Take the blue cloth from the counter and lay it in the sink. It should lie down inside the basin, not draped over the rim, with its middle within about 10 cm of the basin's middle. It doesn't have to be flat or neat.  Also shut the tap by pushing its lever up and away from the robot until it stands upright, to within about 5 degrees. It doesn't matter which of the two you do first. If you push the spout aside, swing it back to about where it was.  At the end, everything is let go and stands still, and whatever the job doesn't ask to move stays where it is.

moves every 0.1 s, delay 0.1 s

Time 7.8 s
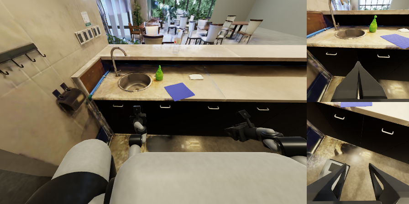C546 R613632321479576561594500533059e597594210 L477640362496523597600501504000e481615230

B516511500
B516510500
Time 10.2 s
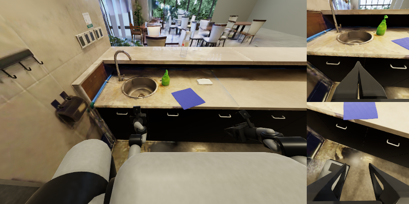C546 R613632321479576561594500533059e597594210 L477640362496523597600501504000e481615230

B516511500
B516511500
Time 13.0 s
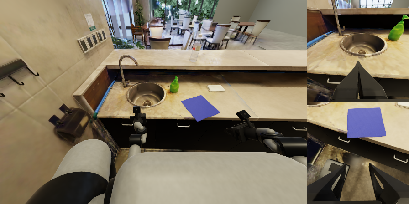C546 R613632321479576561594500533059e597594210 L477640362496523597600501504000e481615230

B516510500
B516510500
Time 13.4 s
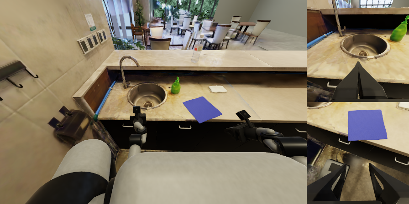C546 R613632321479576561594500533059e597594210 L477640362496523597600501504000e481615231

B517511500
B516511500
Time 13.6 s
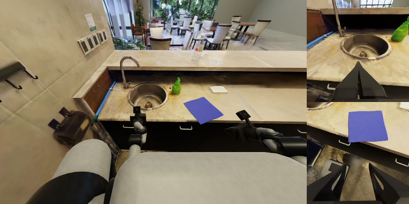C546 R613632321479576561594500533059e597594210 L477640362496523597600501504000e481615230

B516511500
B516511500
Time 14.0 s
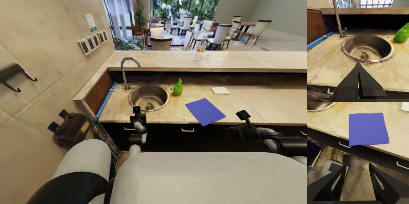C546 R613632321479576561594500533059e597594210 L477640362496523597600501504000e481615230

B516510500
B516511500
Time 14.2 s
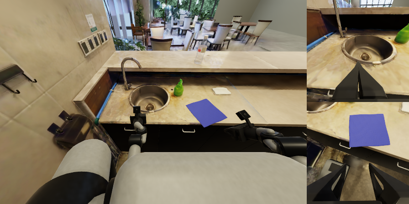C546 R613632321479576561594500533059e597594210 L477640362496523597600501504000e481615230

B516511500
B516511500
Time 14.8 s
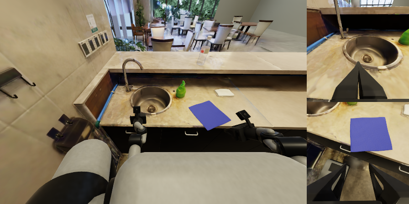C546 R613632321479576561594500533059e597594210 L477640362496523597600501504000e481615230

B516510500
B517511500
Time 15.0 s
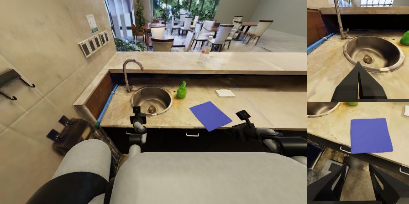C546 R613632321479576561594500533059e597594210 L477640362496523597600501504000e481615230

B517511500
B517511500
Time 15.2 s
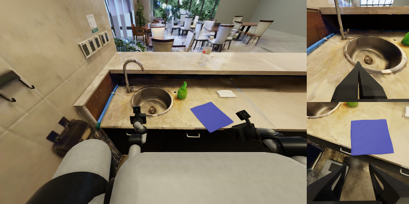C546 R613632321479576561594500533059e597594210 L477640362496523597600501504000e481615230

B516511500
B516511500
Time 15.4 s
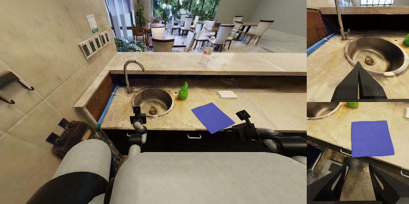C546 R613632321479576561594500533059e597594210 L477640362496523597600501504000e481615230

B516511500
B516510500
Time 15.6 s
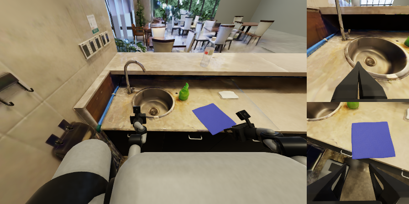C546 R613632321479576561594500533059e597594210 L477640362496523597600501504000e481615231

B516510500
B516510500
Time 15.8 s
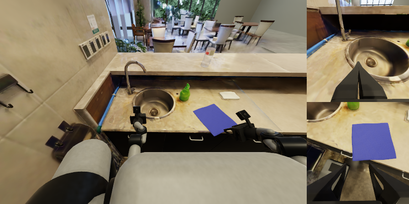C546 R613632321479576561594500533059e597594210 L477640362496523597600501504000e481615230

B516511500
B516511500
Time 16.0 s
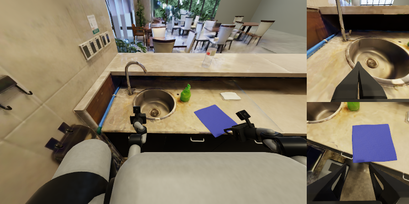C546 R613632321479576561594500533059e597594210 L477640362496523597600501504000e481615230

B516511500
B516511500
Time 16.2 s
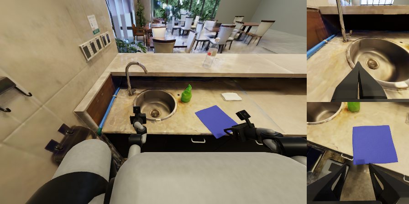C546 R613632321479576561594500533059e597594210 L477640362496523597600501504000e481615230

B516511500
B516510500
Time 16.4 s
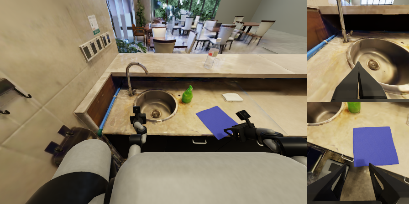C546 R613632321479576561594500533059e597594210 L477640362496523597600501504000e481615230

B517510500
B517510500
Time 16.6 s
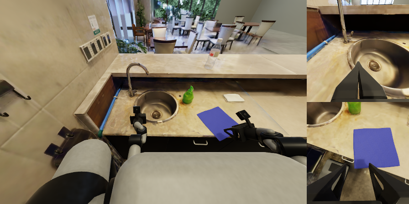C546 R613632321479576561594500533059e597594210 L477640362496523597600501504000e481615231

B517511500
B516511500
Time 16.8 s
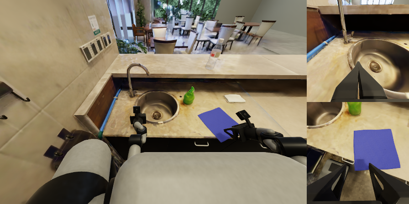C546 R613632321479576561594500533059e597594210 L477640362496523597600501504000e481615230

B516511500
B516511500
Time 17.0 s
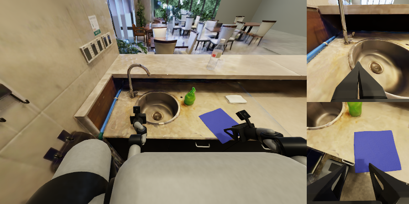C546 R613632321479576561594500533059e597594210 L477640362496523597600501504000e481615230

B516511500
B516511500
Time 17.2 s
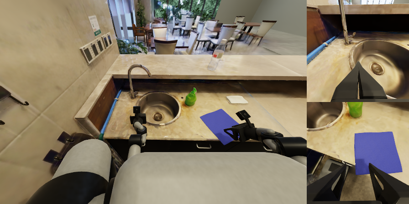C546 R613632321479576561594500533059e597594210 L477640362496523597600501504000e481615230

B516510500
B516510500
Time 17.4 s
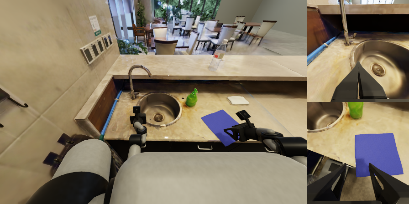C546 R613632321479576561594500533059e597594210 L477640362496523597600501504000e481615230

B516510500
B512508500
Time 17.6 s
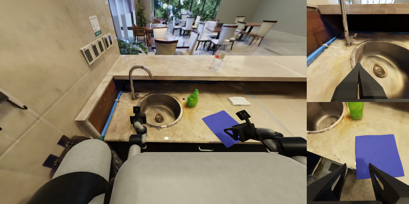C546 R613632321479576561594500533059e597594210 L477640362496523597600501504000e481615230

B508506500
B504503500
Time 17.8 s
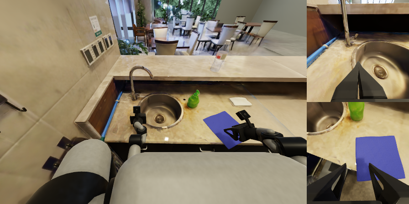C546 R613632321479576561594500533059e597594210 L477640362496523597600501504000e481615230

hold
hold
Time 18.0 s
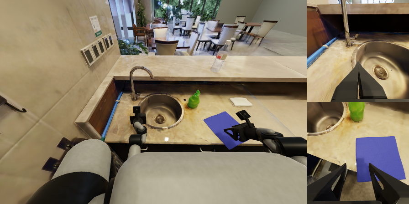C546 R613632321479576561594500533059e597594210 L477640362496523597600501504000e481615231

hold
L499500510499499500500
L499501520
L497499535497498500500
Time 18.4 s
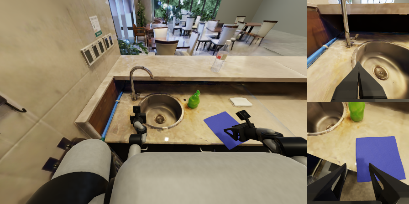C546 R613632321479576561594500533059e597594210 L478640365496524597600500504000e481615234

L497499544496497499500e512500545
L496496554496497499500e513496556
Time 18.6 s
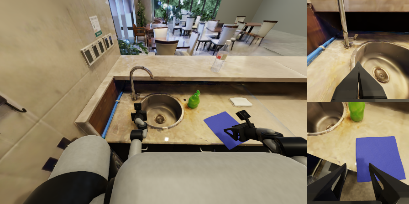C546 R613632321479576561594500533059e597594210 L478641373495527596600500505000e483615242

L494496559496497499500
L496496554496498500500
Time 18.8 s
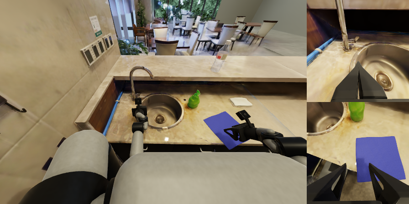C546 R613632321479576561594500533059e597594210 L477642384493530595600500507000e484614253

L497494547497498500500
L498496533497498500500
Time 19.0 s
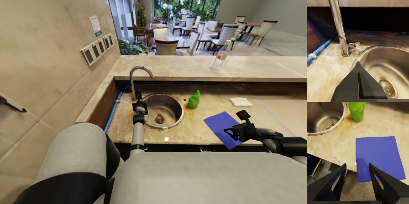C546 R613632321479576561594500533059e597594210 L477641393492532594600500508000e485611263

L497498523498498500500
L498498512e508494514
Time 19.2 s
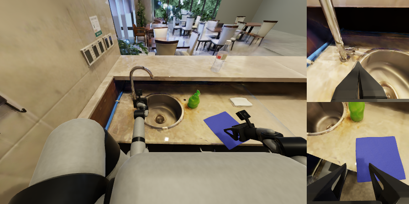C546 R613632321479576561594500533059e597594210 L477641398492534594600500508000e485609268

L497500504e507497505
hold
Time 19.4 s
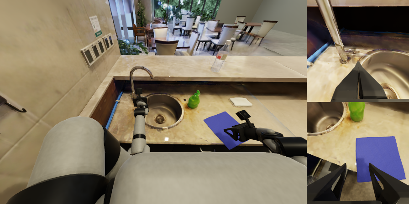C546 R613632321479576561594500533059e597594210 L476640399491534594600501510000e486608270

hold
hold
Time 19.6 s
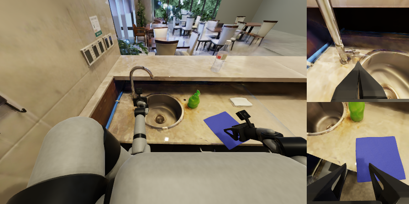C546 R613632321479576561594500533059e597594210 L476640399491534594600501510000e487608270

L497501502
L495501504499500499500
L496501503
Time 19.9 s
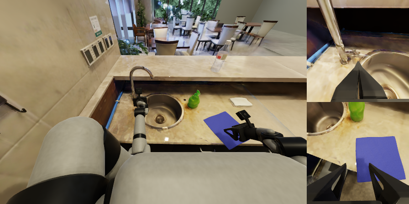C546 R613632321479576561594500533059e597594210 L475641399490534593599500510000e487608270

L498498506
L499499507
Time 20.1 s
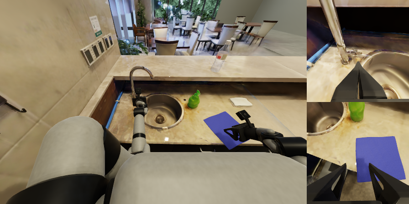C546 R613632321479576561594500533059e597594210 L474640400491534593600500510000e486608271

L498500507
L499499508
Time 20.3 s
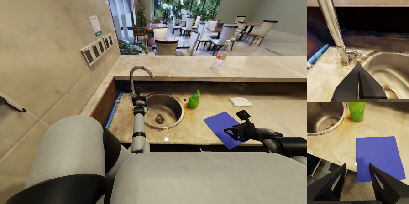C546 R613632321479576561594500533059e597594210 L474641402491535593600501510000e486607273

L499498508e506495509
L499496508e506495508
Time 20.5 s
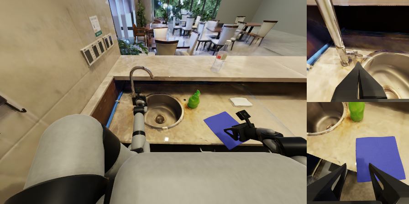C546 R613632321479576561594500533059e597594210 L473641403491535593600500510000e487606274

L499495508
L500496508
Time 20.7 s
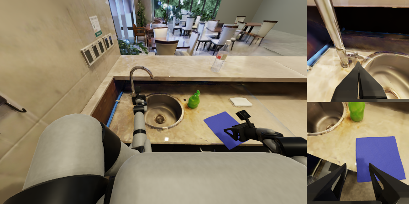C546 R613632321479576561594500533059e597594210 L474640404491535593600500510000e487605275

L498496507
L499495507
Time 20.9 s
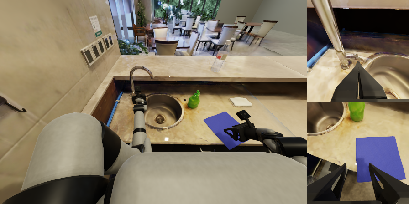C546 R613632321479576561594500533059e597594210 L473640405491535593600500510000e487605277

L498494507
L498493507
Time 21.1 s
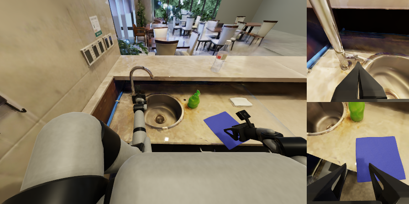C546 R613632321479576561594500533059e597594210 L473639406491535593600500510000e487604278

L499494508
L499495508
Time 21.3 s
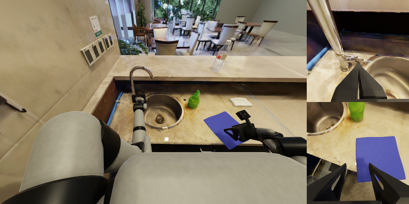C546 R613632321479576561594500533059e597594210 L473639408491536593600500510000e487603279

L499495507
L499495506
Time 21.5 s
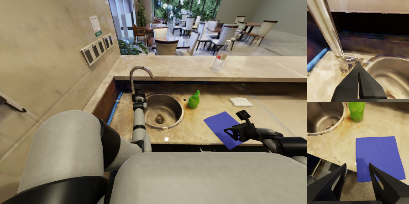C546 R613632321479576561594500533059e597594210 L472638408491536593600500510000e487603280

L498495506
L499496506
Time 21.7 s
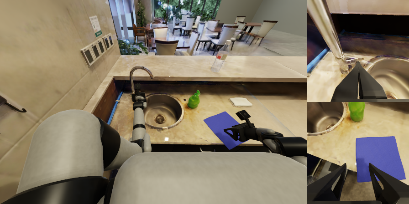C546 R613632321479576561594500533059e597594210 L472638409491536593600500510000e487602281

L499496506
L499497505
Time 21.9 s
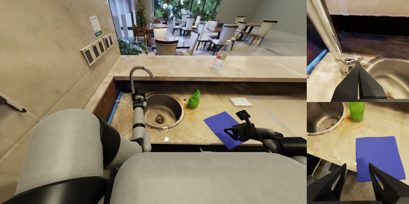C546 R613632321479576561594500533059e597594210 L472638410491535593600500510000e486602282

L499497504
L499498504
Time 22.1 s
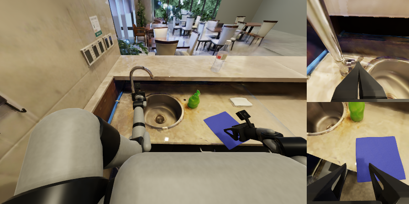C546 R613632321479576561594500533059e597594210 L472637411491535593600500510000e486601282

L499498503
L499498503
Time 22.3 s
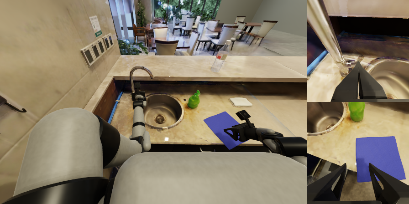C546 R613632321479576561594500533059e597594210 L472637411491535593600500510000e486601283

L500498503
L499498503
